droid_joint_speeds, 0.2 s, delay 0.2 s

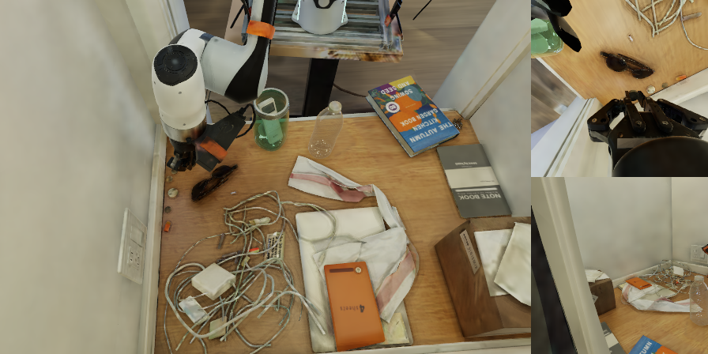R joints -27 39 3 -96 -14 135 98, 613 -310 80, -3 -13 -99, 93 -38 2, 25. Camera 1009 -83 815, -45 -5 -89, -10 100 0

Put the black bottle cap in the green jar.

[-0.07, -0.57, 0.16, -0.44, 0.24, -0.12, -0.38, 1.00]
